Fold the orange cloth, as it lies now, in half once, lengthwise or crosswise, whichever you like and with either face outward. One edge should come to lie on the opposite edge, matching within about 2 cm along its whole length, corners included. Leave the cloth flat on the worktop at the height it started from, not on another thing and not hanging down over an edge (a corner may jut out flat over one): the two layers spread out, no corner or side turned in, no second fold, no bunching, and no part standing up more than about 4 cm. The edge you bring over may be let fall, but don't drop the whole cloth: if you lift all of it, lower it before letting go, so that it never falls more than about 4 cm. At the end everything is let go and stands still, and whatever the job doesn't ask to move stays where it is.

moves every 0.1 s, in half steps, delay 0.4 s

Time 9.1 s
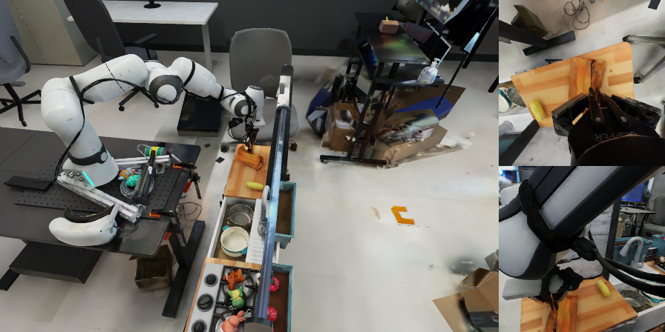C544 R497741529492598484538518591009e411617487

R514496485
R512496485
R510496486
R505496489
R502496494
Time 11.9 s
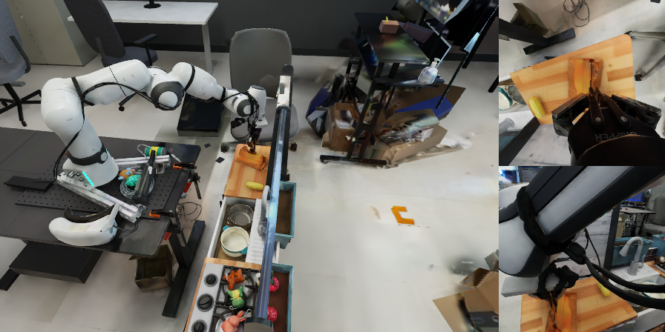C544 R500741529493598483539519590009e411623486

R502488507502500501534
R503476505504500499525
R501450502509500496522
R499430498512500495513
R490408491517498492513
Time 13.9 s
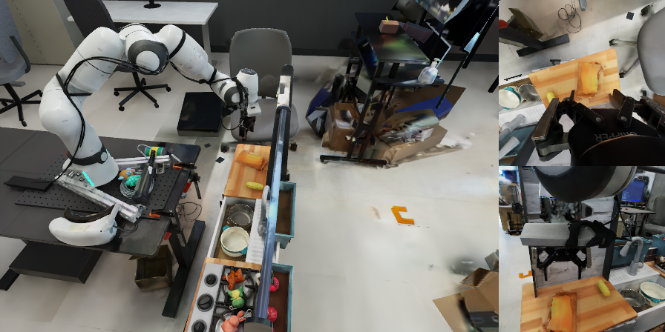C544 R494714523499600498540502592088e408582477

hold
hold
hold
hold
hold
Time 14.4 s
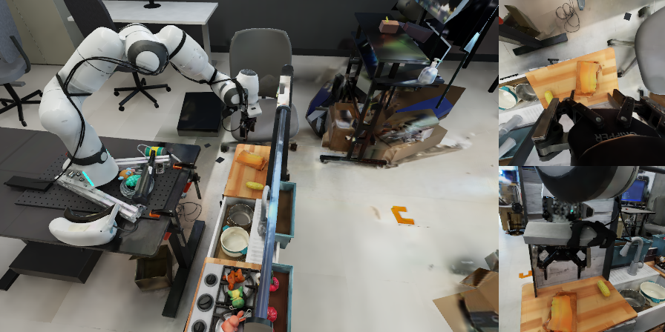C544 R495714523500600500539500592088e408582476

hold
hold
hold
hold
hold
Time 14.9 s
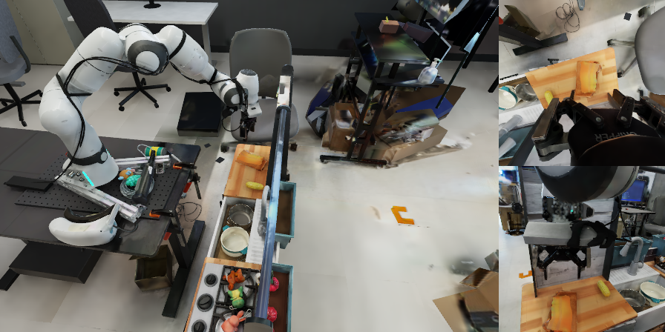C544 R495714523500600500539500592088e408582476

hold
hold
hold
hold
hold
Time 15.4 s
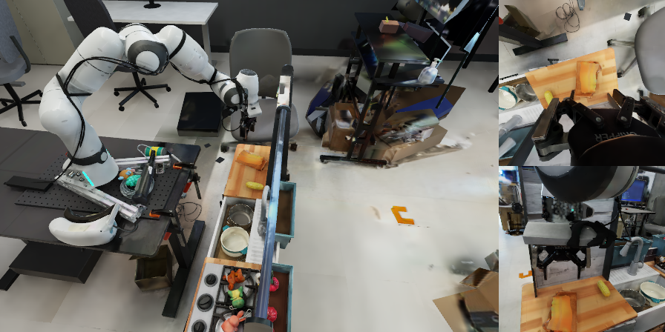C544 R495714523500600500539500592088e408582476

done
